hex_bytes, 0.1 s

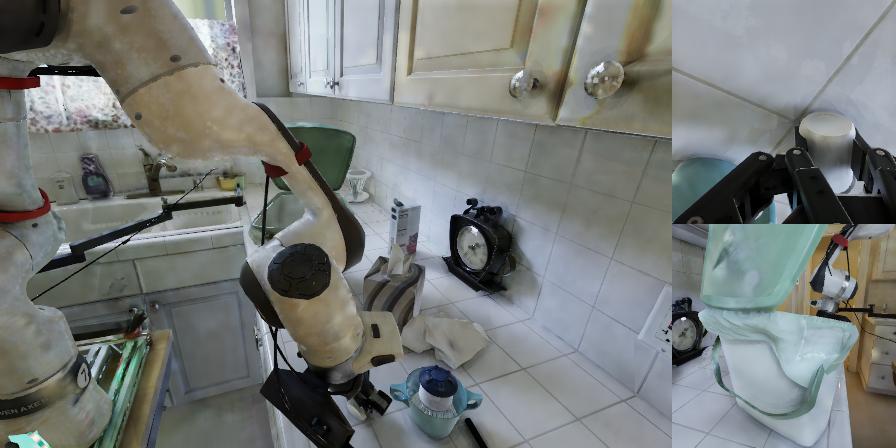R 42 497 385, 24 94 26, -74 0 67, 33. Camera 520, 0 40 92, 100 0 0

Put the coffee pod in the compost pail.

7A082C7407F681280CFFF
